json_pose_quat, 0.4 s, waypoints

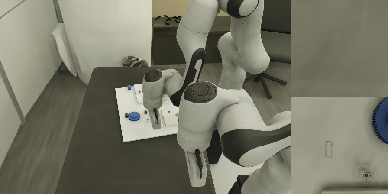R 404 -123 72, -2 -7 -100, 15 -99 7, 9. L 318 245 304, -6 3 -100, -1 -100 -3, 77. Camera 469 584 919, -3 -71 -71, -100 4 0
{"right": {"position": [0.404, -0.123, 0.072], "rotation": [0.034, 0.996, 0.077, -0.011], "gripper": 0.009}, "left": {"position": [0.318, 0.245, 0.304], "rotation": [0.013, -0.999, 0.007, 0.029], "gripper": 0.077}}

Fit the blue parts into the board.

{"right": {"position": [0.377, -0.135, 0.073], "rotation": [0.066, 0.995, 0.076, -0.021], "gripper": 0.000}}
